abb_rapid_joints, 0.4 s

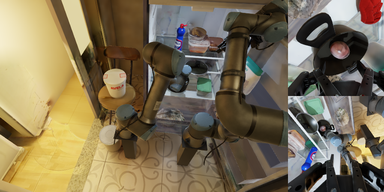R joints -99 -63 -91 -106 120 99, 298 -271 859, 21 47 -86, -95 29 -7, 36. L joints -119 -122 -117 -2 106 -166, 533 -129 373, 54 2 -84, 52 77 36, 81. Camera -538 38 1384, 64 9 -77, 14 -99 0
T_ROB_R: MoveAbsJ [-98.6,-63.4,-91.5,-105.7,120.0,99.2], vmax, fine, tool0;
T_ROB_R: g_MoveTo 36.2;
T_ROB_L: MoveAbsJ [-119.1,-121.8,-117.0,-2.3,106.3,-166.3], vmax, fine, tool0;
T_ROB_L: g_MoveTo 80.9;

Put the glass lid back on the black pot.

T_ROB_L: MoveAbsJ [-124.4,-122.4,-119.9,9.5,114.7,-133.9], vmax, fine, tool0;
T_ROB_L: g_MoveTo 65.7;
